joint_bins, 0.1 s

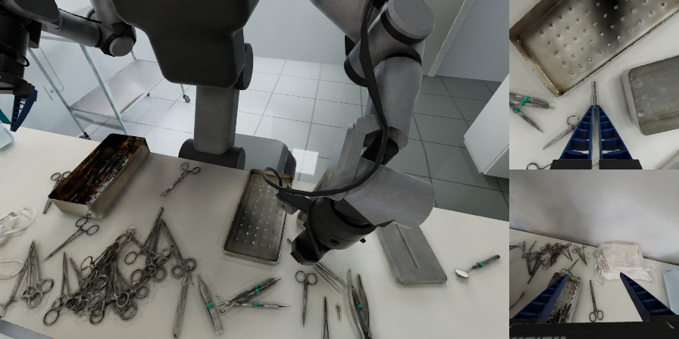R joints 18 -22 -32 -143 124 -71 69, 338 -313 231, 78 21 -59, 28 -96 3, 101. L joints -35 58 -40 -66 -98 -76 29, 335 370 14, -13 -22 -97, -84 53 0, 7. Camera 620 328 536, -69 -18 -71, -25 97 0

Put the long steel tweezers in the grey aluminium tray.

128 128 128 128 128 128 128 255 128 131 128 123 130 126 125 0
